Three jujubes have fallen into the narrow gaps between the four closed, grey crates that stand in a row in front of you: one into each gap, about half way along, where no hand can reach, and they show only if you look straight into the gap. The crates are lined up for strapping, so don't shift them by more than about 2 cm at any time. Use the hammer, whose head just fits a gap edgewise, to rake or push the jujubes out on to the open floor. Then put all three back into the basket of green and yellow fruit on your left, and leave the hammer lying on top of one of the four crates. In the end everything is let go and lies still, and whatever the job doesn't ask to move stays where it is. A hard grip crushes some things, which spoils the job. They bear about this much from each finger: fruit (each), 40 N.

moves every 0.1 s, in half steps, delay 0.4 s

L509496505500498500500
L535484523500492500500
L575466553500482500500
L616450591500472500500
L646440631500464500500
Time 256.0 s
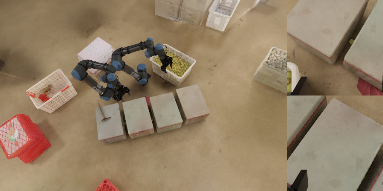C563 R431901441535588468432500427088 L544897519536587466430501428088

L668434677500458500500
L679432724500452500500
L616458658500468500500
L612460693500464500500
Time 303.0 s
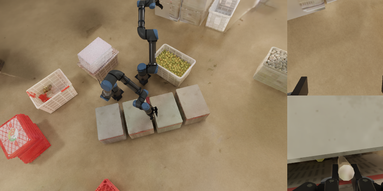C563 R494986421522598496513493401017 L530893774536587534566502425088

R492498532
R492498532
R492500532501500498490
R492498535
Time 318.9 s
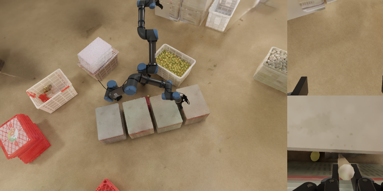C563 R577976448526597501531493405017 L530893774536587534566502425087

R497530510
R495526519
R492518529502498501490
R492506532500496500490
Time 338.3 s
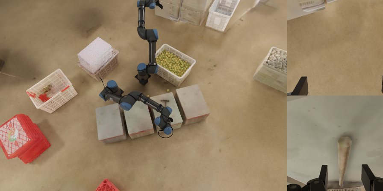C563 R533973416502571571400500503043 L530893774536587534566502425087

R486482479497504497500
R449440420492514488500
R391384348482528478500
R326334295472540467500
R370380359480530476500
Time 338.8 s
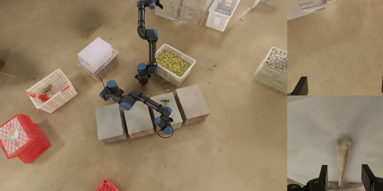C563 R533974416502571571400500503043 L530893774536587534566502425087

R338370364476534476500
R304360370472538475500
R319374387474532479500
R335390421475528483500
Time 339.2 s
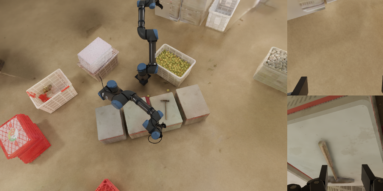C563 R512954390524576560403515519043 L530893774536587534566502425087

R352412442477524487500
R342408444477528487500
R428454478489512494500
R484490495
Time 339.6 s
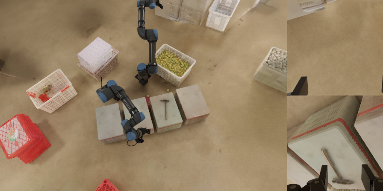C563 R482932370545580541412532534043 L530893774536587534566502425087

hold
hold
hold
L521508481496500502500
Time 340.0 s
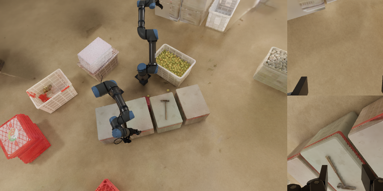C563 R462920362554580527418541541043 L530893774536587534566502425087

L579526425485502506500
L651552339470506512500
L701574251460510521500
L638552313472508516500
L628556274471508523500
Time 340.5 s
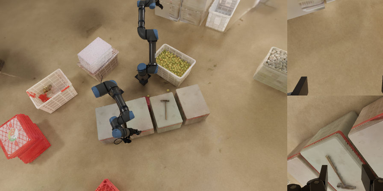C563 R462920362554580527418541540043 L532894773536588532566501425087

L613566229469510529500
L602558253473510527500
L562550264479510529500
L533552267484510533500
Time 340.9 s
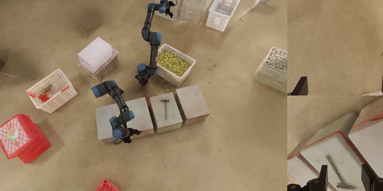C563 R462920362554580527418541541043 L559904739528595513563493423087

L529546292485510529500
L505530347492508522500
L497518405494506513500
L498518416496504512500
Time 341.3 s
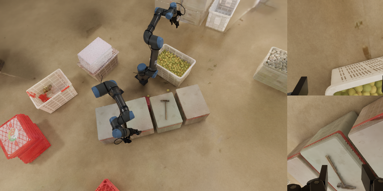C563 R462920362554580527418541541043 L575915694510599496560491421087

L498502480
hold
hold
hold
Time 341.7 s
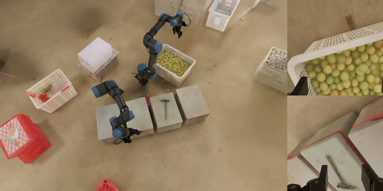C563 R462920362554580527418541541043 L578921667496599490557494418087

L506504489502500501500
L520514465506502502500
L542530426512502502500
L559546383517502501500
L568560342524500499500
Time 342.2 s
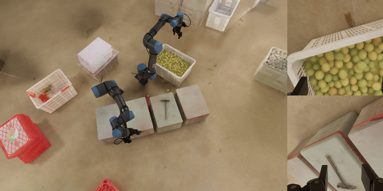C563 R462920362554580527418541541043 L577921664495599489557494418087

L565570308528500497500
L552578280530500491500
L530582259530500485500
L501586247530500478500
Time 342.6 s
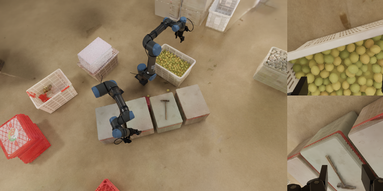C563 R462920362554580527418541541043 L583926653493600495556499417087

L471586246527500473500
L443584256524500468500
L418578277516500464500
L398570305512500463500
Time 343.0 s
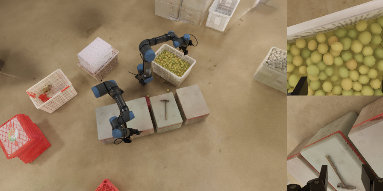C563 R462920362554580527418541541043 L593940616498599513557512418087

L389562336506500464500
L389552370501500467500
L400542401497500472500
L420530433496500479500
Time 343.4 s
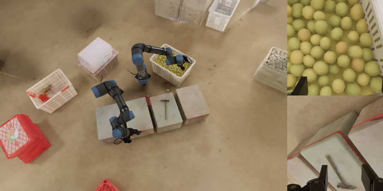C563 R462920362554580527418541541043 L582957567519594529560513421087

L449518461498500486500
L479508485499500494500
L495502496
hold
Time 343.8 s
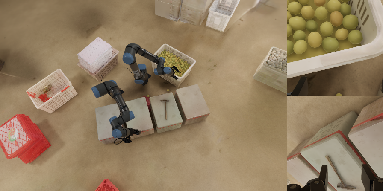C563 R462920362554580527418541541043 L563966544536588529561501421087

hold
hold
L504508498
L511534493
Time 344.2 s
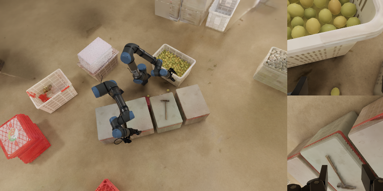C563 R462920362554580527418541541043 L559968541540587529561499421087

L517572485497496503500
L515612481496496505500
L509642479495494506500
L498662480496494505500
L484670482497492507500
L466670488497492507500
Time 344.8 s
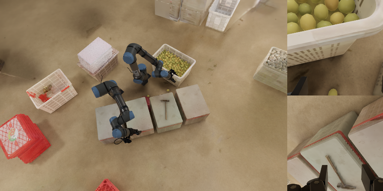C563 R462920362554580527418541541043 L560973540540587529561498421087

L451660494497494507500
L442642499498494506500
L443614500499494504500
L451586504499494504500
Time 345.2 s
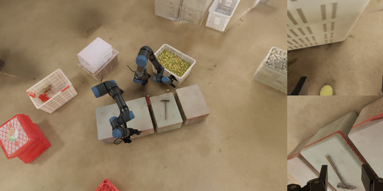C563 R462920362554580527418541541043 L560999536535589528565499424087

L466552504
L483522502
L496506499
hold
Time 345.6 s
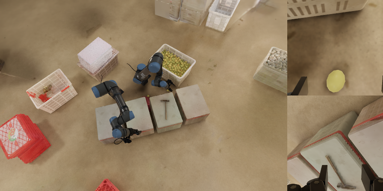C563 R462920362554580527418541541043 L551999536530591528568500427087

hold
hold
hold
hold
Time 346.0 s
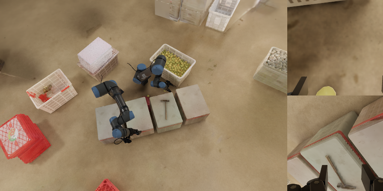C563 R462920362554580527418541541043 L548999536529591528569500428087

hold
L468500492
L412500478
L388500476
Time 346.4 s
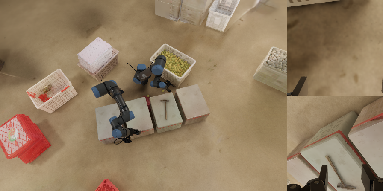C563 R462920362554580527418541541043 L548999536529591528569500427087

L426500487
L477500497
L500500500
hold
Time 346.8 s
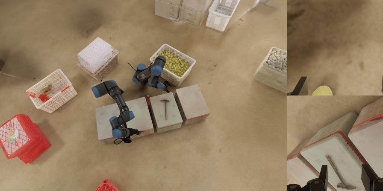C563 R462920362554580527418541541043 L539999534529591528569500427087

hold
L499510504500500500468
L498522509500500500468
L498532512500500500470
L497532513500500500487
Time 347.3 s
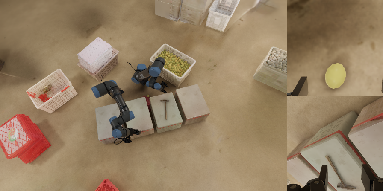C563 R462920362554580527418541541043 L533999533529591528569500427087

L498530512
L500526510
L498524509
L499514504499500502487
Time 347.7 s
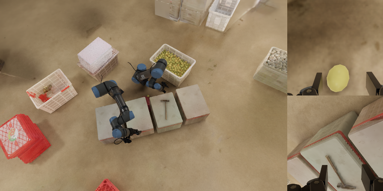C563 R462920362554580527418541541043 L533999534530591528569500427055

L499506502499500502487
L501498498500500500481
L500498500500500500493
L500498500500500500486
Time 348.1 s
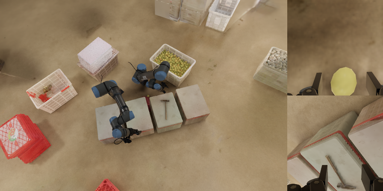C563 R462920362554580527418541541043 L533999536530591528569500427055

L500498500500500500492
L500496500500500500465
L500496500500500500470
L497486497500500500470
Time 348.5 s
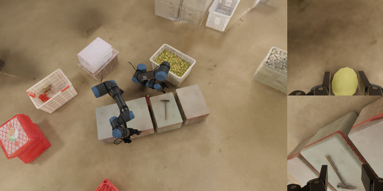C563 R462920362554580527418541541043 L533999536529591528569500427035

L494476495500500500470
L492468494
L491468492
L491468492
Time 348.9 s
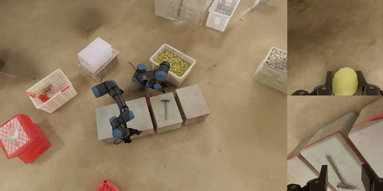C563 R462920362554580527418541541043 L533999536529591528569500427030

L492470491
L497484495
L498494499
hold
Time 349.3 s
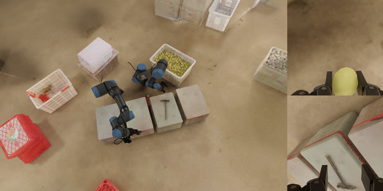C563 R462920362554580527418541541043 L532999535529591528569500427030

hold
hold
hold
L504496498
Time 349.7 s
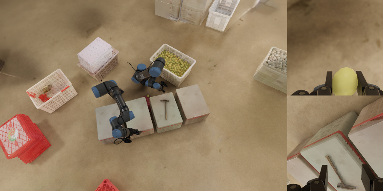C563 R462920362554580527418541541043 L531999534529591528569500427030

L519484492495496496490
L543468486488494493490
L568446480482490488490
L587424478479488485490
L602398479475484483490
L609376485472482480490
L612352495470482476490
L607332504470484473490
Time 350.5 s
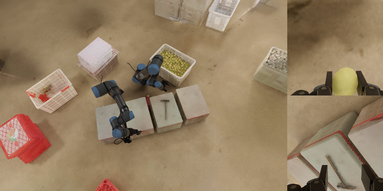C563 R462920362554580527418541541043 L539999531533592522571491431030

L598314515470484471490
L584304524471486469490
L563300530474486469490
L544300535477488468490
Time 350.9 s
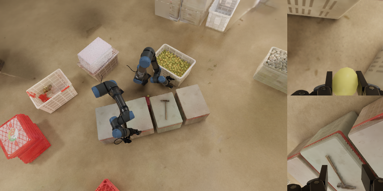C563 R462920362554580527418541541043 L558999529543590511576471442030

L524308534481490469490
L506324533484490472490
L493346528486492476490
L487376523489494481490
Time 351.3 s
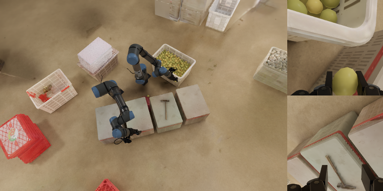C563 R462920362554580527418541541043 L572968534559581500572447456030

L486408517493496484490
L490444510498498490490
L495474503
L500494500
